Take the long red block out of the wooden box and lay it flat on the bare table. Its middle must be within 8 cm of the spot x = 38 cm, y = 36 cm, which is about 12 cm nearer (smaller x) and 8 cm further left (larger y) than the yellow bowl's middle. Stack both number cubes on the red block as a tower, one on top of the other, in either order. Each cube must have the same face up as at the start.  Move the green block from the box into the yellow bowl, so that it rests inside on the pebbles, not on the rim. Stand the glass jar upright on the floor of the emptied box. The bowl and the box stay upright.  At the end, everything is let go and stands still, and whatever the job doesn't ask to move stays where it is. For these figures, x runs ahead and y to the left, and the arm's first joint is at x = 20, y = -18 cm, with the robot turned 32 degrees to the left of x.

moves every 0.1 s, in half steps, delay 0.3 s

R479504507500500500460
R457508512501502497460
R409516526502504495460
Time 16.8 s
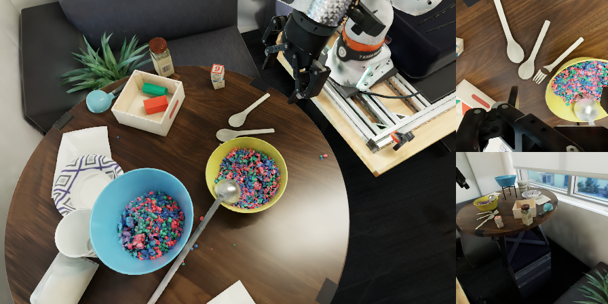C563 R522624345476597494545505411088e622538431

R367524540502506492464
R332528547504508486475
R313532546505510484485
R307532542506512481495
R302534538505512479500
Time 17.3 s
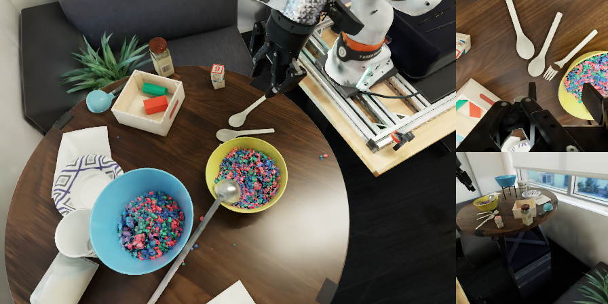C563 R510627351479598494541504409044e614535426

R304534537507512478500
R306534541507512478500
R310540543507510478500
R312544544507510478500
R338560537505508479500
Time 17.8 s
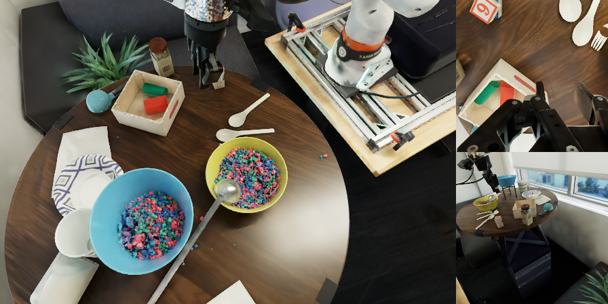C563 R477634360489599497532501405039e587533415

R362574526504506482500
R409572513502502487500
R448562501500500491500
R474532494499498494500
R485506492
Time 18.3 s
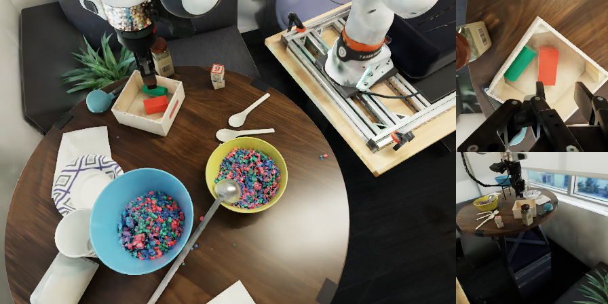C563 R450646369497600500526501403039e562540408

R487490493
R490486494
R493488495
R496492497
R500496500
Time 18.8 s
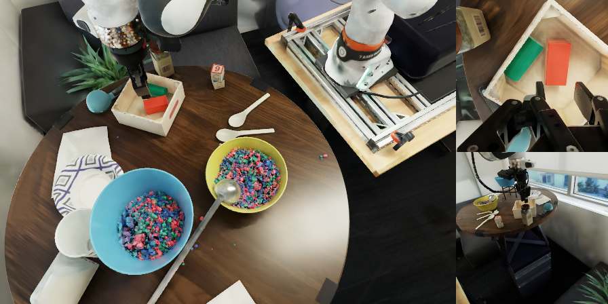C563 R448651368499600501526501404039e555544406

hold
R502500504
hold
hold
hold
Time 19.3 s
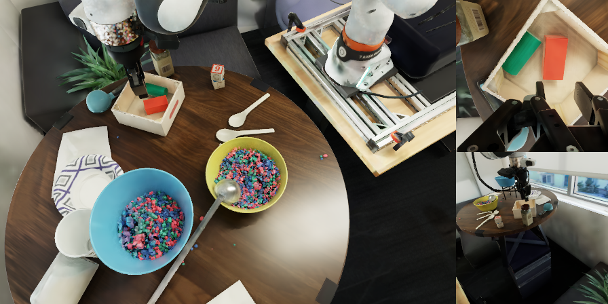C563 R447650368499600500527500404039e555544406

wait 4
R500520496
R501540493500502500500
R500564491
R496582493501504502500
R494580494499506503500
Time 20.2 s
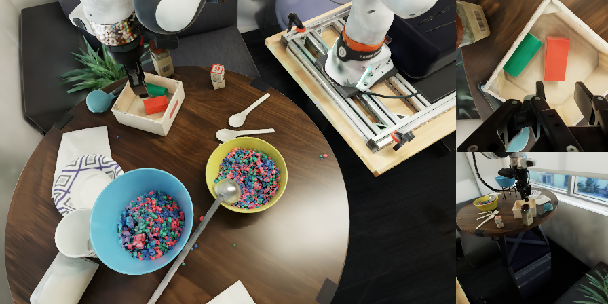C563 R447651368501600500527500404039e553545405

R497570495498506505500
R498548496498506505500
R501532497499506507500
R501514497499506507500
R502506499499504507500
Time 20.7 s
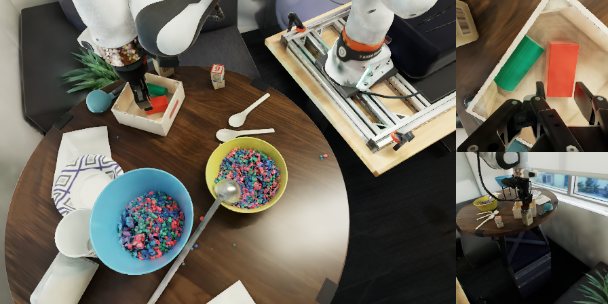C563 R447664367503600500527500404039e548548404

R502504499498504505500
R504504498498504505500
R504502498498504505461
R503504501498504505461
R504502500500504504463
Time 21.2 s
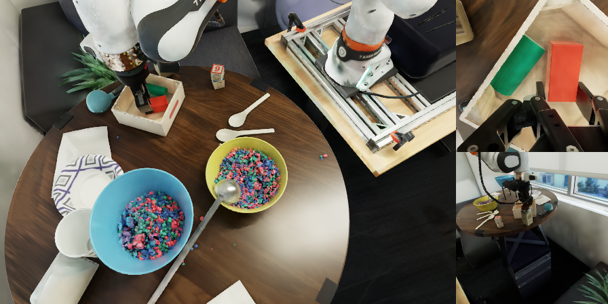C563 R447666367503600500526499404039e547549403

R507502501500504504470
R508502502501502502470
R508502502501500502470
R508502502
R507502501
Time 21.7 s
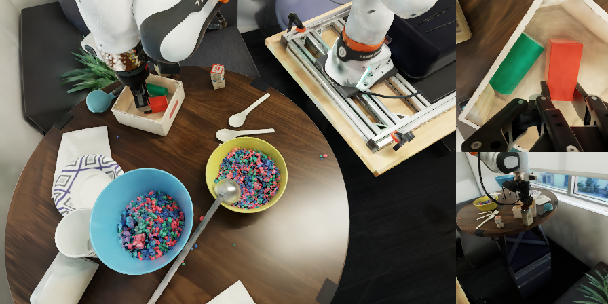C563 R446666367500600499524499403030e548548403

R505502502
R504502500
hold
hold
hold
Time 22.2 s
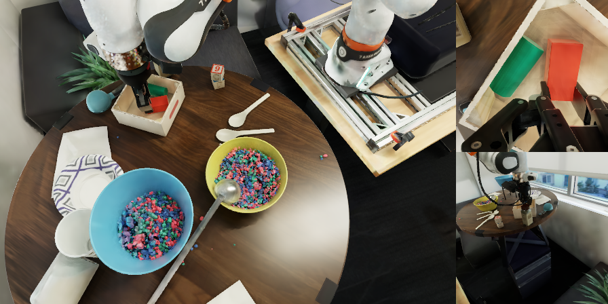C563 R447666367499600499524499403030e549548404

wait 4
R501478502
R501456502
R503408501
R500362500502498499490
R518342479500492500490
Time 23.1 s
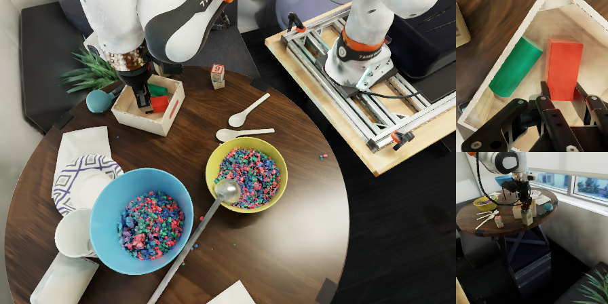C563 R447666367500600499525500403030e550547404

R536340458500488500490
R571376425500480500490
R596412403500474500490
R616450390500468500490
R626474389500466500490
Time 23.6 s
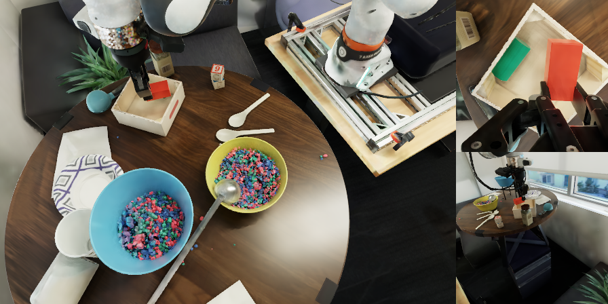C563 R453644361500600500529500404030e558542405

R628482392501464502490
R625482394501464502490
R618480394500462504490
R614480391498462505490
R613480389498460505490
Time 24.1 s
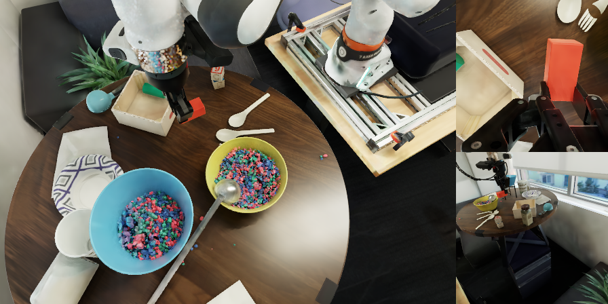C563 R477641338502600501550499413030e569537404

R611482386496458505490
R608482385496458505490
R608482383496458505490
R605482382496458505490
R605482378495458503490
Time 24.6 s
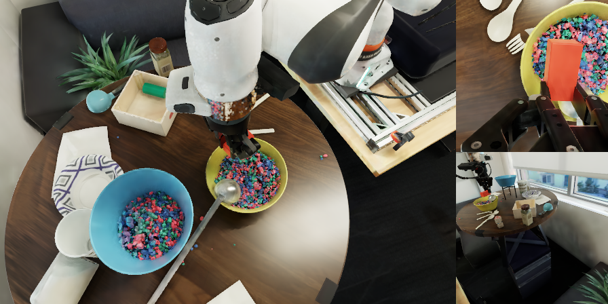C563 R503640316502600502569500428030e576536401

R602494373495460503490
R597506368494462501490
R579546373494466501490
R566582383495472498490
R533610410495480498490
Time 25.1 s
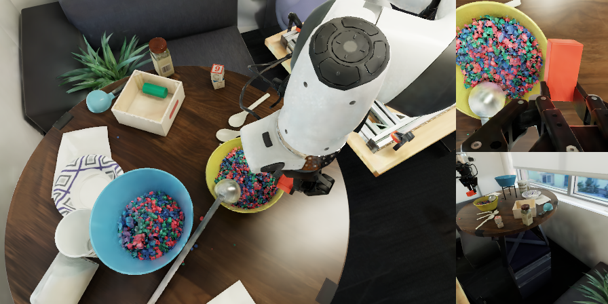C563 R528641297500600503585501448030e579537396

R510622431496484497490
R490602451495492498490
R480578463495496498490
R479546470493500499490
R480524475
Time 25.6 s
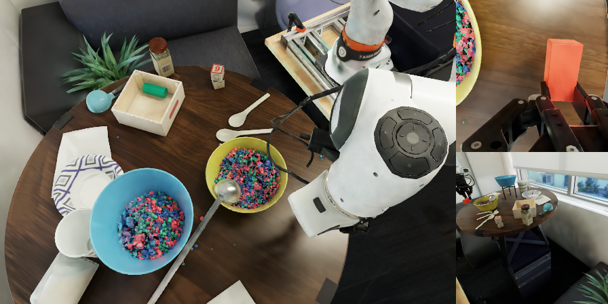C563 R540660285500600503592501461030e573541387

R481508476
R480502479
R482502480
R483502482
R483502482
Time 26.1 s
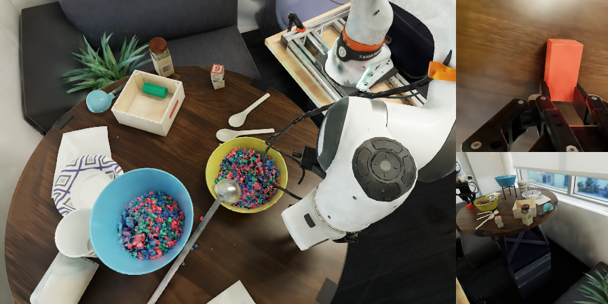C563 R540668284501600502593500462030e569545383

R483502482
R483502482
R483502482
R484502483
R487502489
R492502489
R495502491
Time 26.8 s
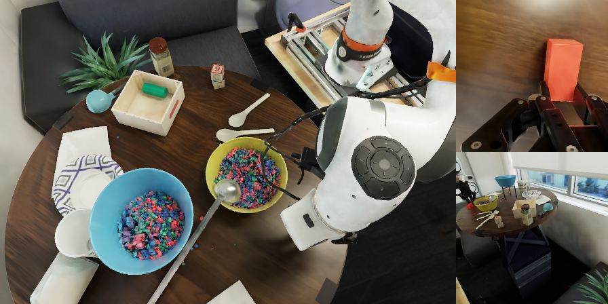C563 R539668282500600500592500462030e569545383

R497502495
hold
hold
hold
hold
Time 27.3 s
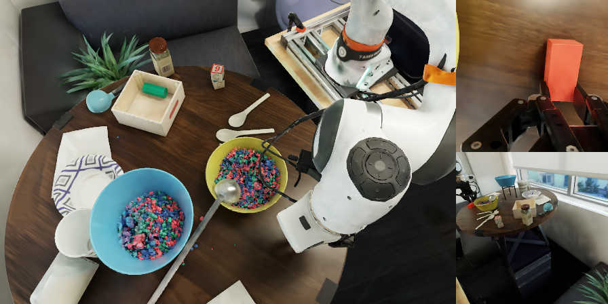C563 R537668281500600499592500461030e568545383

hold
R504500503502498499518
R504500503502498499518
R504500503502498499518
R501498502502500499512
R500492500
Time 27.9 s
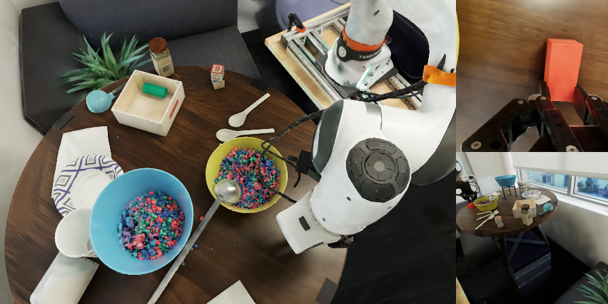C563 R537668281500600499592500461035e568546382

R498486501
R499486503
R500490504
R502492508
R502494508
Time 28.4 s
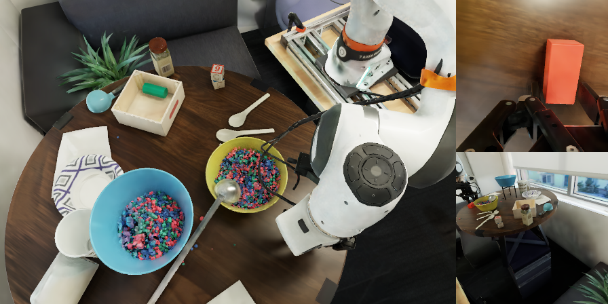C563 R537669280501600499592499461048e568546382

R504494507
R504494507
R503474505
R502454504
R496416518500498500506
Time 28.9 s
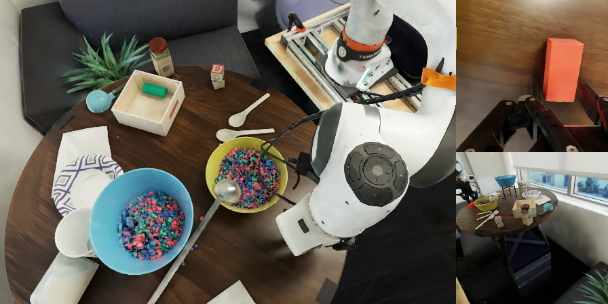C563 R537668281500600500592500461048e568545382

R490386533499498498506
R474386575499496498505
R458398611499494498500
R445432647499494498500
R439464669499492498500
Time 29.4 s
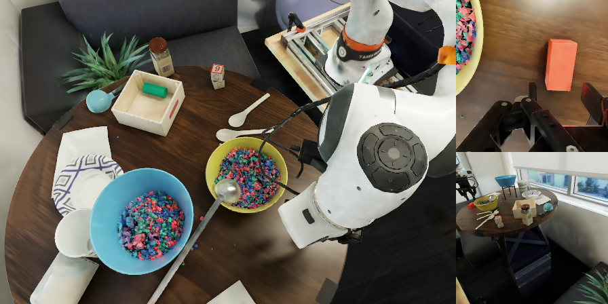C563 R535654284499600501592501462054e573541388

R440484680497492499500
R441492682497492499500
R444492678496492500500
R443490673496492500500
R443490669496492500500
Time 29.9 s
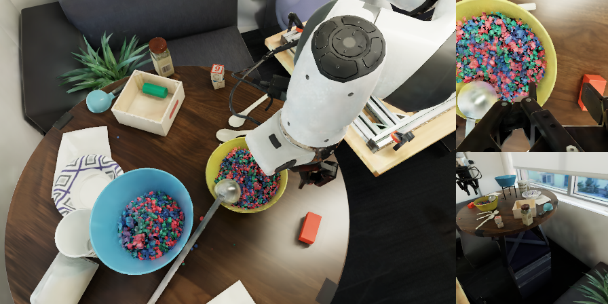C563 R523643311500600502594500466054e584534403

R442490667496492500500
R442490667496492500500
R444490666496492500500
R443488665496492500500
R440488664496492502500
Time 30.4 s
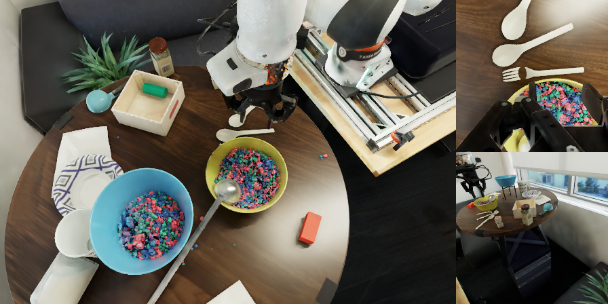C563 R510641343500600502595500470054e594532415

R439498665498492501500
R437508666499492503500
R448536639501492502500
R456560612501494502500
R470570566502494504500
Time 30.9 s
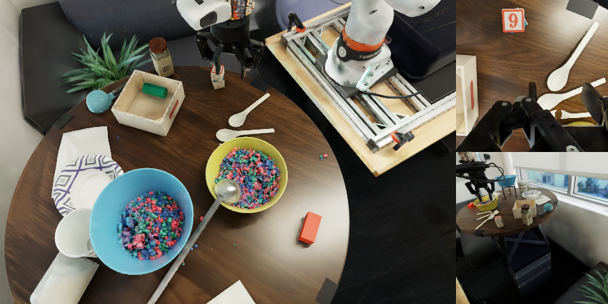C563 R498638373501600500596499473054e599532422

R476572531501496506500
R482556512501496506500
R482538505501496506500
R482522505501496506500
R480514506501498506500
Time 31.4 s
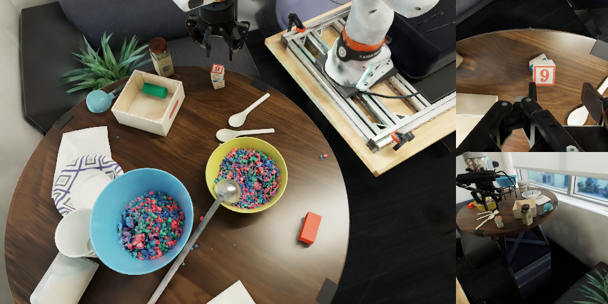C563 R494646387503600499597497474054e597532423

R482512505501498506500
R482512505501498506500
R485512506
R489510506
R495506503
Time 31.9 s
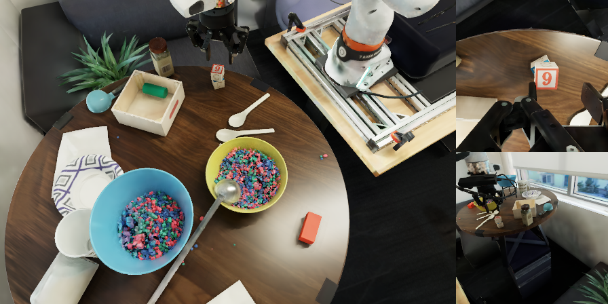C563 R493648387501600500597499475054e596532422

hold
hold
hold
hold
hold
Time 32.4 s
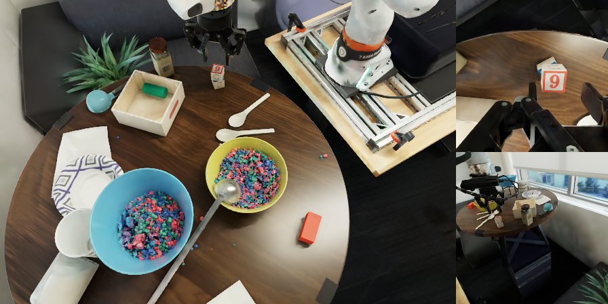C563 R492649388500600500597500476054e594532421

hold
R500514500
R498530501
R498550501
R500566500
R500562500
R500554500
R497536499
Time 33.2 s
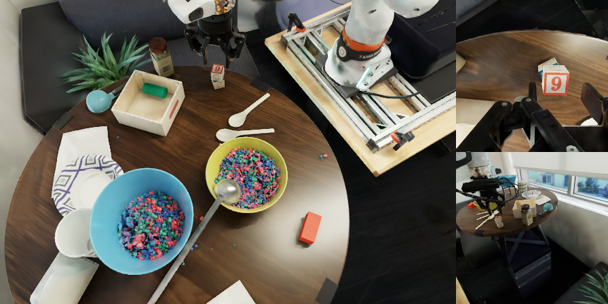C563 R492654388499600500597501476054e592532420

R497524499
R499514498
R500508500
R500506500497502499460
R502504499497502499460
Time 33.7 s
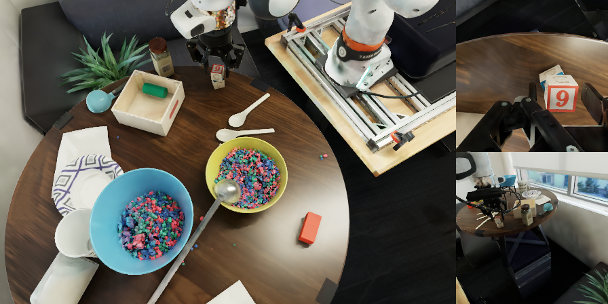C563 R492661388500600501597500476054e588532418

R502504499497502499460
R502504499499502498460
R502504499499502498470
R502504499499502498471
R502504499499502498471
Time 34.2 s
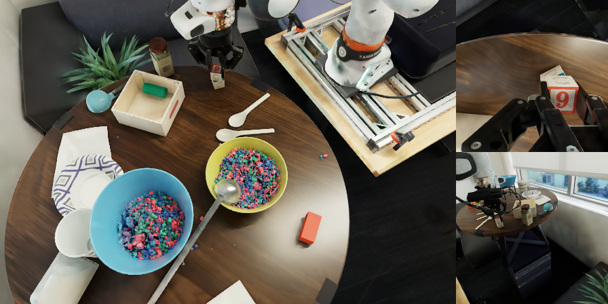C563 R492661388500600501597500476029e588532418

R502504499499502498471
R502504499
R501504497
R501504497
R501504497
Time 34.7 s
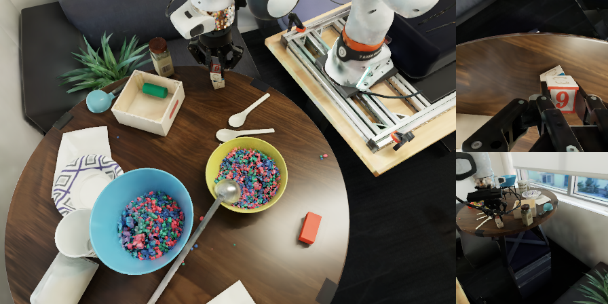C563 R492661388500600500597500475029e588532418

R501504497
R501504497
R501504497
R501504497
R501504497
R501504497
R501504497
R501504497
R501480497
R503456496
R513418473
R524380448500502500490
R546378400499504503490
R569390366499508503490
R586424343501508502490
R590452338503510501490
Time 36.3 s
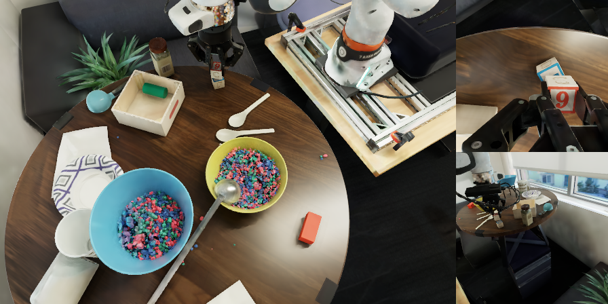C563 R493653382501600500597499475029e591532419

R588470339503512501490
R583476342504512498490
R578478340504512498490
R573480336504512498490
R574482333504514498490
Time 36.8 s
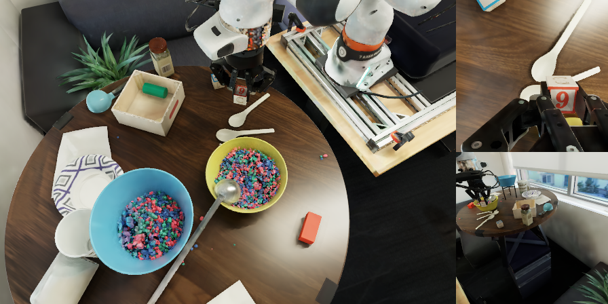C563 R509646351499600499596500471029e597532418

R573484331504514498490
R574484329504512498490
R571484328504512498490
R567494330504512498490
R564504332506510499490
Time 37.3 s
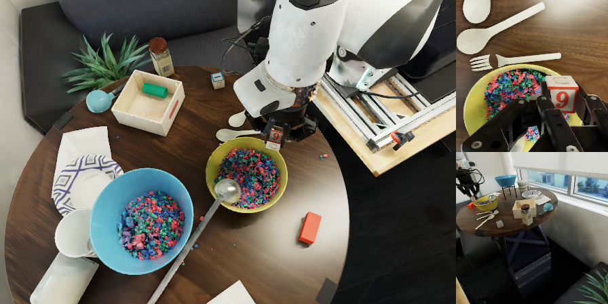C563 R525645321500600498594500465029e592533410

R552534356507508501490
R539560379507508501490
R518568420505506502490
R499564448504506503490
R490544469
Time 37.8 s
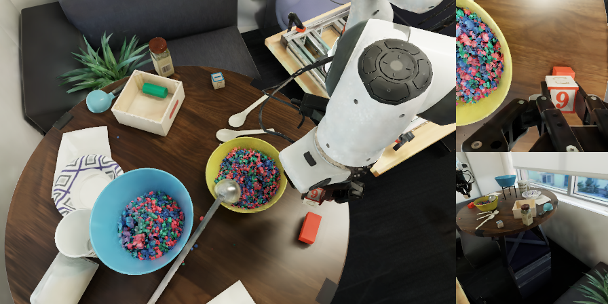C563 R540650293501600499592498461029e581536397

R487522480
R487502484499502507490
R488492486499502507490
R490492490499500507490
R490492490499500507490
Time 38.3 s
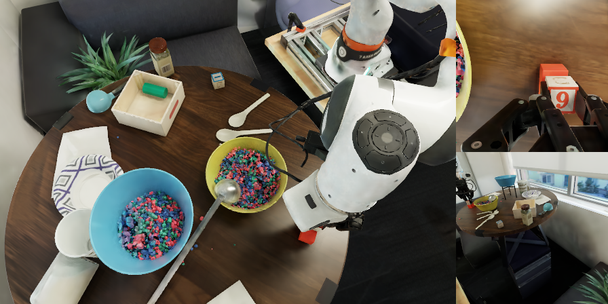C563 R541662288503600500591497459029e573541388

R490492490499500507490
R491492491499500507490
R491492491499502507490
R491492491498502505490
R494492492
R496492493
R497494495
R500494496
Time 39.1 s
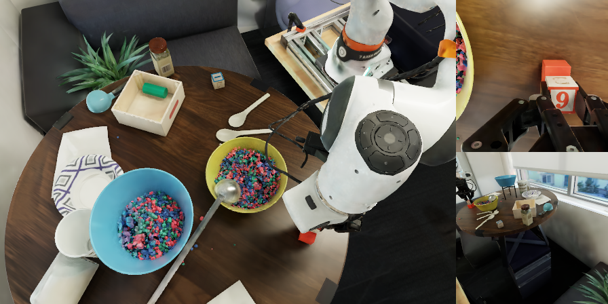C563 R540662287501600500591499458029e573541388

R501494497
R502496499
hold
R504498503
R502498504
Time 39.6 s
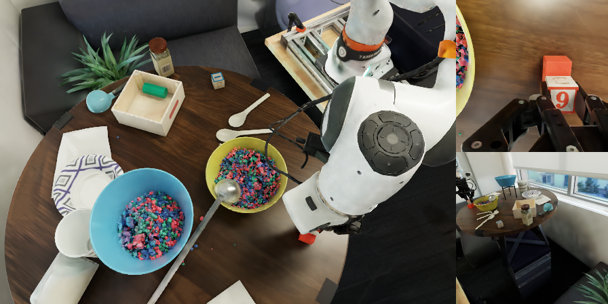C563 R539661286500600499591500458029e573541388

R502498504
R502498504
R502498504
R502498504
R500498504
R500498504
R500498504
R500498504
R500498504
R500498504
R500498504502500499521
R500498504502500499521
R501498502500500500521
R500498500500500500513
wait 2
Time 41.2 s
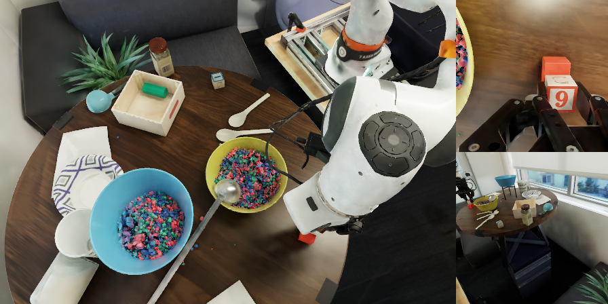C563 R540661286500600500591500458045e573541388

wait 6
R500476500
R500452500
R490420519500504500500
R481400540500510500500
R459412588498516501500
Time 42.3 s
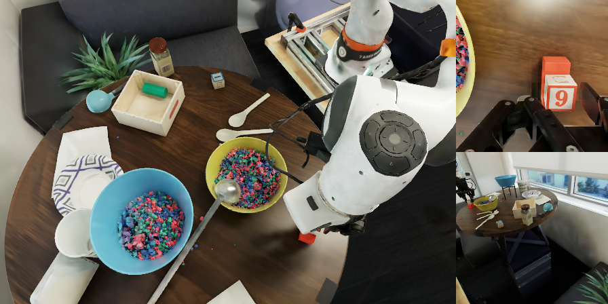C563 R540659287501600500591500458049e574540390

R440430630498522501500
R429464663499530503500
R424488684499534503500
R427502689499538503500
R430506687499540503500
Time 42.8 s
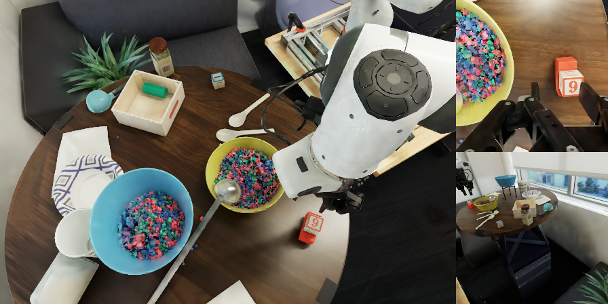C563 R531644299501600500584499446049e582536399

R430504683497542504500
R430504678496544505500
R428502675496544505500
R429504672496544505500
R427504669496542505500
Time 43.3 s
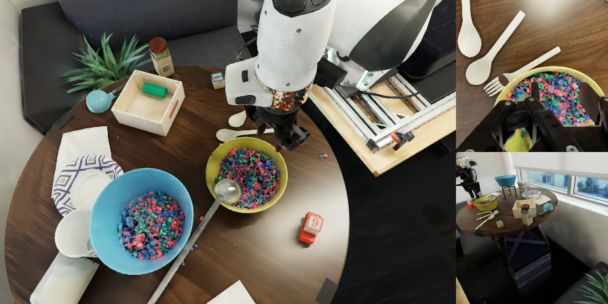C563 R516644333502600502566500425049e592532411

R426504667496542505500
R426512667497538506500
R423520669497534506500
R431546646499526507500
R439570623499520507500
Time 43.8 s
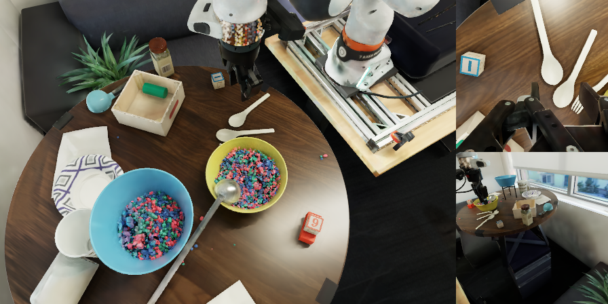C563 R502643365503600501540499408049e598532418

R460580574501510506500
R473582539503502505500
R483560514503496505500
R485538506503496505500
R484522504501496506500
